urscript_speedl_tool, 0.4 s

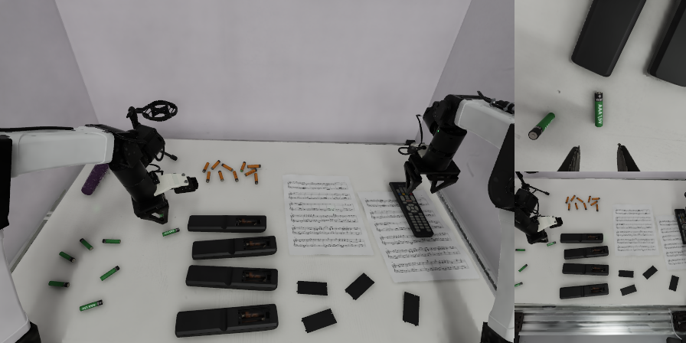R 442 577 610, 0 100 4, -100 0 -3, 62. L -223 590 521, 20 97 12, 40 3 -92, 31. Camera 670, 1 65 76, 100 -2 0

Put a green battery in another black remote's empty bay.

speedl(in_tool([0.000, 0.000, 0.000, 0.00, 0.00, 0.00]), a=5) # right
rq_move(86) # right
speedl(in_tool([-0.021, -0.002, 0.019, 0.06, 0.65, 0.00]), a=5) # left
rq_move(169) # left
